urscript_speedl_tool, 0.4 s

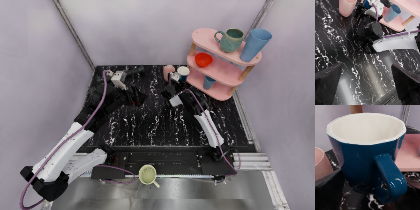R 155 758 664, 62 -11 78, 78 3 -62, 75. L -101 544 380, 56 29 78, 81 -41 -43, 87. Camera 855, -1 86 51, 100 2 0

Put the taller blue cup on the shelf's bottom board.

speedl(in_tool([0.002, 0.001, -0.001, 0.01, -0.01, -0.01]), a=5) # right
rq_move(102) # right
speedl(in_tool([0.000, 0.000, 0.000, 0.00, 0.00, 0.00]), a=5) # left
rq_move(0) # left
